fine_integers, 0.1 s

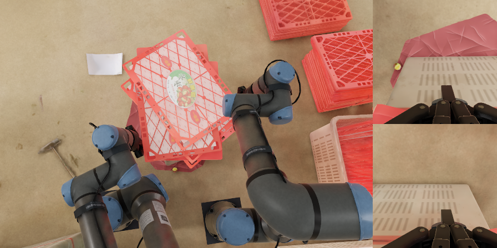R 458 -235 238, -13 23 -96, -88 -47 0, 0. L 270 146 239, 13 -23 -96, 88 47 0, 0. Camera 96 12 1366, 23 -3 -97, 9 -99 5
45833,-23516,23789,-25606,15331,3462,0,27047,14646,23915,14932,24910,-1963,45

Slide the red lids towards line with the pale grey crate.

44027,-22234,24181,-25597,15298,3426,0,26690,12507,24217,14922,24899,-1960,19
